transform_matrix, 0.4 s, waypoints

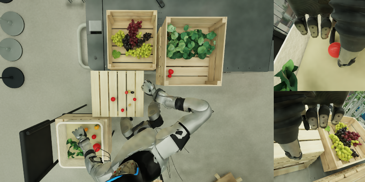R 172 -210 275, -15 -7 -99, 85 50 -16, 57, tips -15 57 143, -14 134 146, -20 81 88, -31 82 80, -48 89 77. L 159 420 181, -16 40 -90, 99 4 -16, 47, tips 4 63 144, 3 126 144, 11 84 89, 24 88 82, 39 94 78. Camera 252 -172 987, -8 6 -99, -56 -83 0
right matrix: -0.507 0.849 -0.146 0.172 0.862 0.502 -0.071 -0.210 0.013 -0.162 -0.987 0.275; gripper: 0.057; thumb: -0.015 0.057 0.143; index: -0.014 0.134 0.146; middle: -0.020 0.081 0.088; ring: -0.031 0.082 0.080; little: -0.048 0.089 0.077
left matrix: 0.025 0.987 -0.162 0.159 0.914 0.043 0.404 0.420 0.405 -0.158 -0.900 0.181; gripper: 0.047; thumb: 0.004 0.063 0.144; index: 0.003 0.126 0.144; middle: 0.011 0.084 0.089; ring: 0.024 0.088 0.082; little: 0.039 0.094 0.078

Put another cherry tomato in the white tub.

right matrix: -0.507 0.849 -0.146 0.171 0.862 0.503 -0.071 -0.210 0.013 -0.162 -0.987 0.275; gripper: 0.060; thumb: -0.016 0.057 0.143
left matrix: 0.020 0.985 -0.174 0.154 0.908 0.055 0.416 0.427 0.419 -0.166 -0.893 0.182; gripper: 0.051; thumb: 0.004 0.063 0.143; index: 0.003 0.125 0.144
